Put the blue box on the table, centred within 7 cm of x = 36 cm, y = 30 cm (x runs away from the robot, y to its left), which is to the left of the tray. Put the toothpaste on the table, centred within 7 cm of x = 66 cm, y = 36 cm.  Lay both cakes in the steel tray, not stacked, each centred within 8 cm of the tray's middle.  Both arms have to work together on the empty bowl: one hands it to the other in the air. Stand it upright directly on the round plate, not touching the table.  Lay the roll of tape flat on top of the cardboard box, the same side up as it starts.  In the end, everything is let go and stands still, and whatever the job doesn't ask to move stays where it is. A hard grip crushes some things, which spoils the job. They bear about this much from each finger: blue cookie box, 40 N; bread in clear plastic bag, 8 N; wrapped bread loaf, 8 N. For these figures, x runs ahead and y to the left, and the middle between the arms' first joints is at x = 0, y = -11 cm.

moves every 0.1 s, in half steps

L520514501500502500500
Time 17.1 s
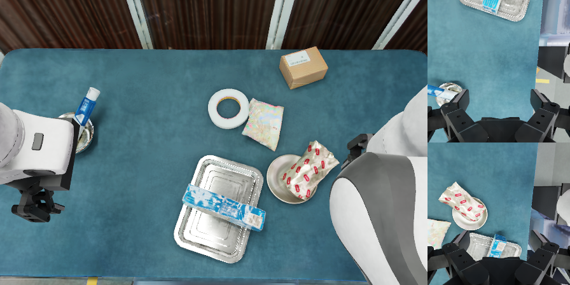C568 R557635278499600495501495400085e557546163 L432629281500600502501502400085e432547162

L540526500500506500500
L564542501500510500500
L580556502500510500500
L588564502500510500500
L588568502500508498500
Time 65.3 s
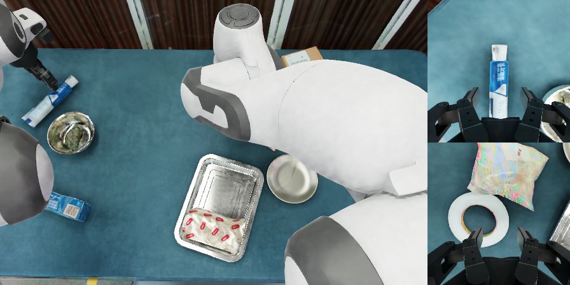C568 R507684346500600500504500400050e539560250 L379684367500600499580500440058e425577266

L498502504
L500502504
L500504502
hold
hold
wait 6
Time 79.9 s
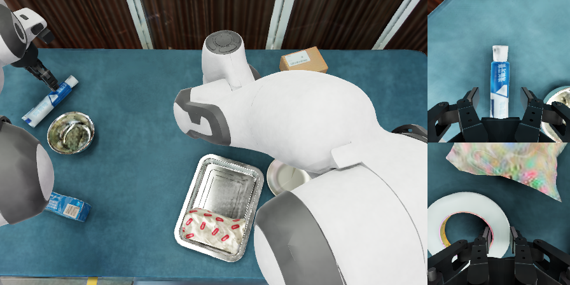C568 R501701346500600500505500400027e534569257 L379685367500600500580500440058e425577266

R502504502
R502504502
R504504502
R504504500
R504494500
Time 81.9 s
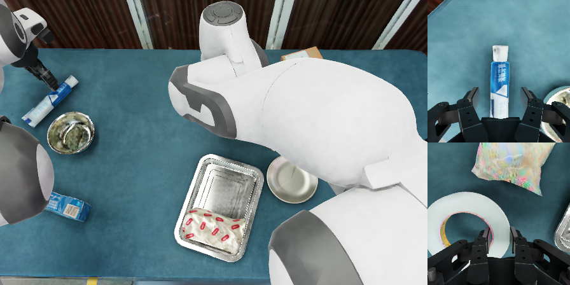C568 R501684348500600500503500400027e536562252 L379685367500600500580500440058e425577266

R503486486
R500494492
hold
R498504500
R498506504
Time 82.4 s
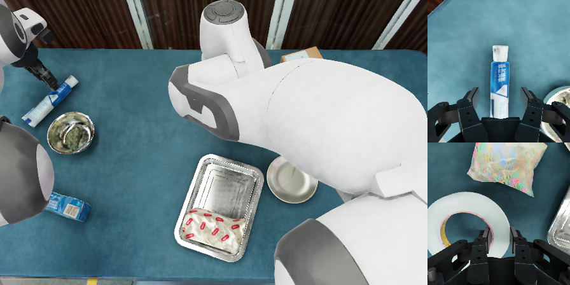C568 R502683346501600499503499400027e537560250 L379685367500600500580500440058e425577266

R498504504
R498504506
R498504506
R498504506
R498504506
R498504506
R498504506
R498504506
R498502506
R496502506
R496500506
R498500506
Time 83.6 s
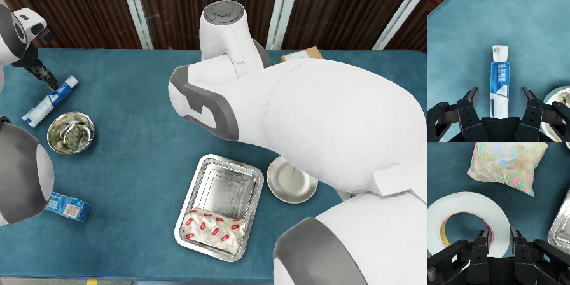C568 R501683346501600499503499400027e537561250 L379685367500600500580500440058e425577266

R498500504
hold
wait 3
R522498511 L501498488500494496500
R543496522 L499498476498488492500
R569494533 L500496454497476486495
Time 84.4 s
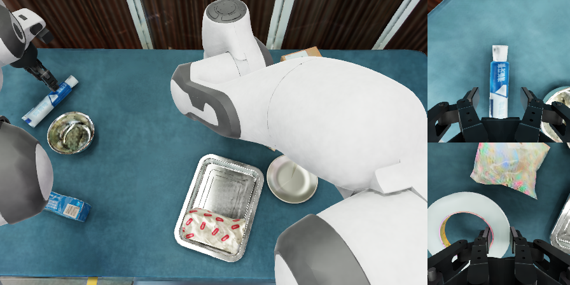C568 R504683348501600499502499400027e538561251 L379685367502600499581498442057e424577266

R584494542 L501492434495466482495
R592494544 L504488416493458480493
R594496544 L508482404493454478500
R592496540498494500490 L512478398493452478494
R588494538498494500490 L515476395493452476500
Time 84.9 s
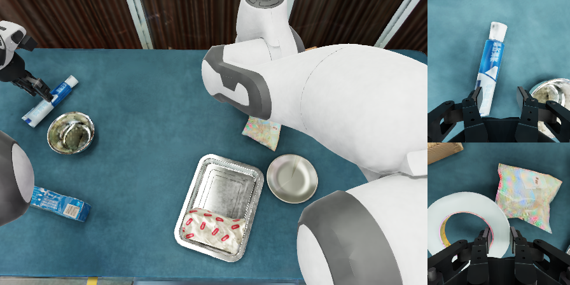C568 R520682357500600501501501400027e543562254 L377685356514599497592486462047e421572263

R586494538496494502490 L519478395491450476494
R586492538496494502490 L519478395491450476500
R586492538494494502490 L519480397491452476494
R584492538494494502490 L520480399493452478500
R584494538494494502490 L520480409493458480495
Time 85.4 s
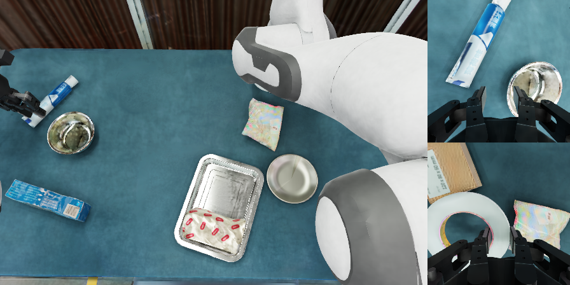C568 R537681364501600502502502400027e548565257 L377684341528596499595472489039e419565256

R582494538496494504490 L521482421495464484500
R582494540496496504490 L523484443497476488500
R582494540494496504490 L522486461496484492500
R582492540494496504490 L519488473498490496500
R580492542494494504490 L517490481498492498500
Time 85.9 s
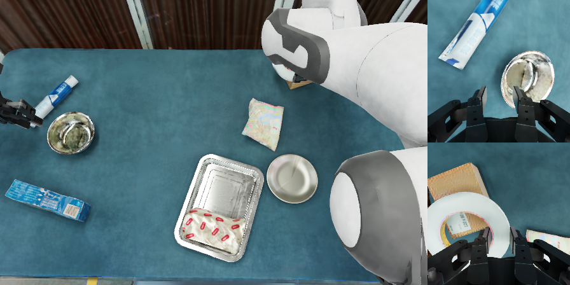C568 R554680372501600502501502400027e553569261 L377683334533594500594467499038e418561252

R570508537496494504490 L515490483498494498500
R559526533496494504490 L515490483498494498500
R533538519496494504490 L515492485
R514544511496494504490 L513492489
R500530504496494504490 L508496494
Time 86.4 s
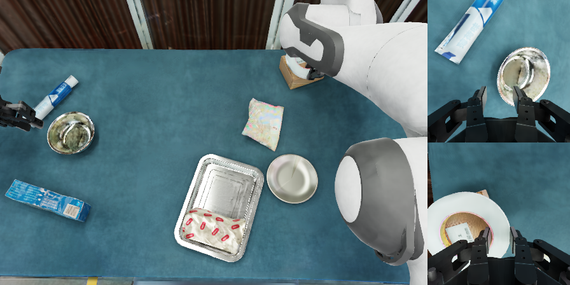C568 R563685376501600501502501400027e557574266 L379681332535594500594465502038e418560250

R496514504498496504490 L504500500
R496500506
R496496504 L498504504
R496496502 L496504504
R496496502 L494504504
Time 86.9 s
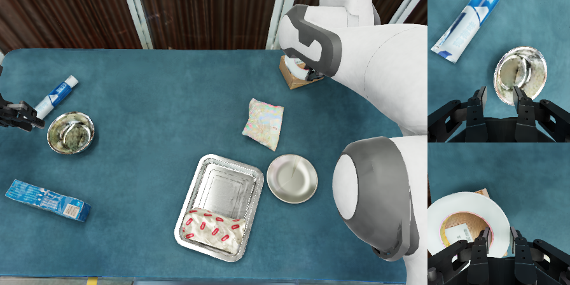C568 R563686377500600501502501400027e557576267 L380681332535594500594465502038e419559250

R498496502498496502523 L494504504
R500498500498496500523 L494504504
R502500498498498500523 L494504502
R500500496498498500516 L496504502
R500486494498500500507 L496504502
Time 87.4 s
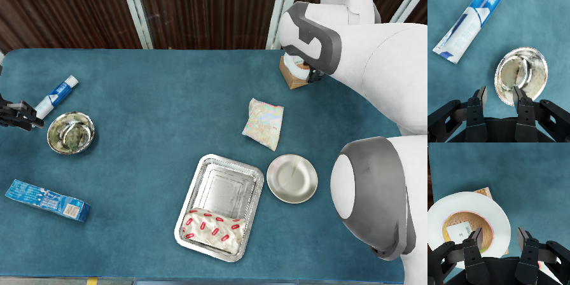C568 R562686377499600501504501400050e557576267 L380681332535594501594465502038e419559250

R500472496 L496504502
R500456496 L496504500
R500448496 L498504502
R500446492
R500450490
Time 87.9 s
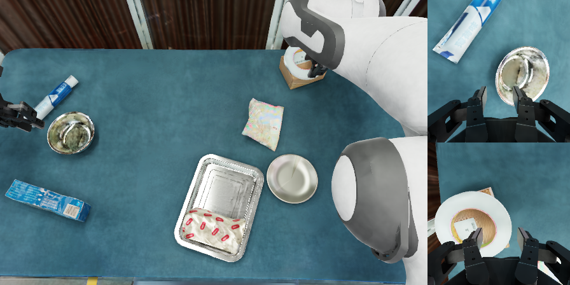C568 R562680378500600500504500400050e557575266 L380682332534594500594466502038e419559250

R501462488
R501468488
R501472488
R501472488
R503472488
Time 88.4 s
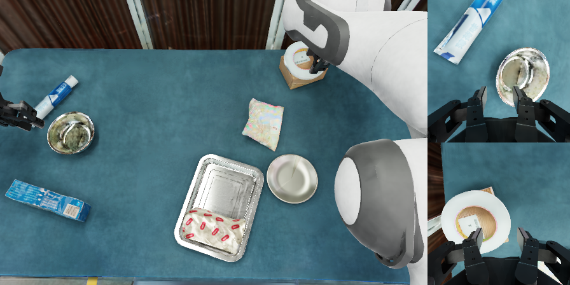C568 R562676378499600500504500400050e557573265 L379681333534594500594466502038e419559250

R503470488
R503474488
R503480488
R501486488
R503490488
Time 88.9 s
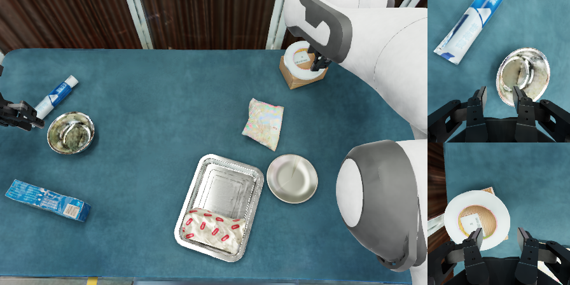C568 R562673378499600500504500400050e557572264 L379682333534594500594466502038e419560250

R503490488
R503492488
R503492488
R501496488
R500500490
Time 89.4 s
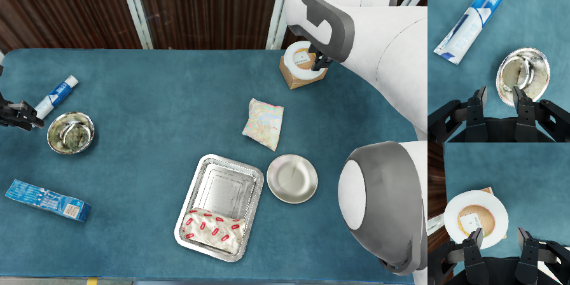C568 R562672377499600500504500400050e557571263 L379682333534594500594466502038e419560250

R500502494
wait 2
R502502504
R502500504
R502500506
R502500506
R500500506
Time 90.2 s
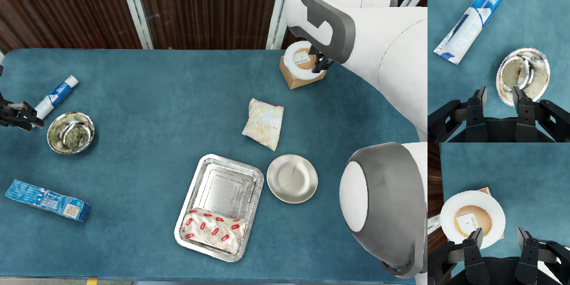C568 R563672376499600499504499400050e557571263 L379682333534594500594466502038e419560250

R500500506
R500500506
R500500506
R498502504
hold
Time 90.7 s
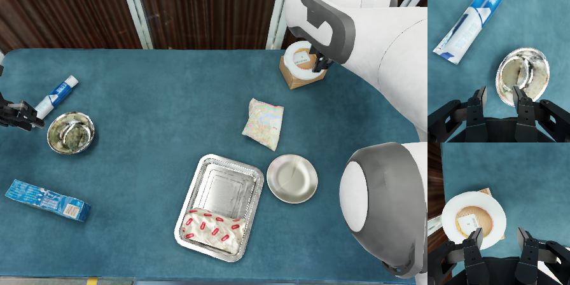C568 R563672377500600500504500400050e557571263 L379682332534594500594466502038e419560251

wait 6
L502516500
L506534500
L512554503
L516570505
L516570507
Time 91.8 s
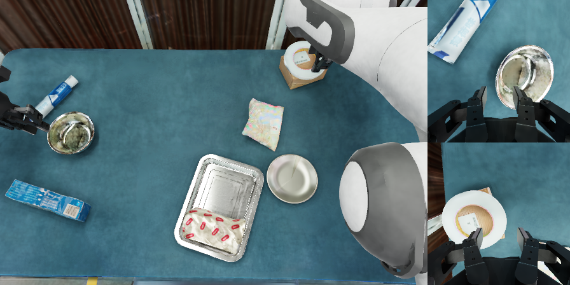C568 R562672377500600500504500400050e557571263 L381687332534594498594466502038e419561252

L514564509
L510552508506498500500
L508544506508498500500
L504530506508498500500
L502520506508500500500
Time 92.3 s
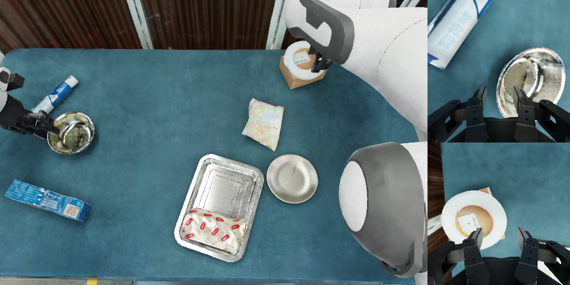C568 R562672377500600500504500400050e557571263 L384694332534594497594466503038e419565256

L500512504508500500462
L498510504508500500462
L498508504508500500465
L498508504508500500475
L500508502508502500485
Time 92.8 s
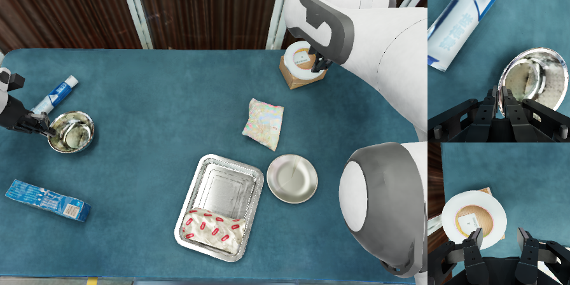C568 R562672377500600500504500400050e557571263 L383695333534594499594466503006e419565256

L500508500506502498494
L500488498504500500494
L502470498502500500494
L502442498
L504412496
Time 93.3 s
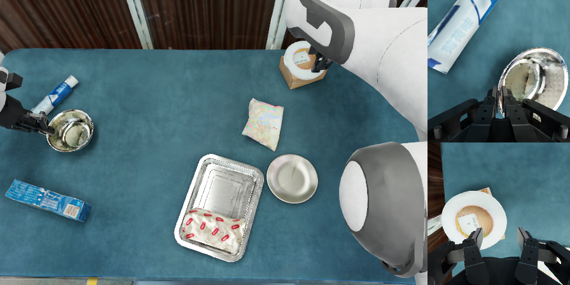C568 R562672377500600500504500400050e557571263 L383693334534594502594466502006e419564255

L504400492
L505398486
L505424480494498500494
L505450478492498500494
L507474476490498500494
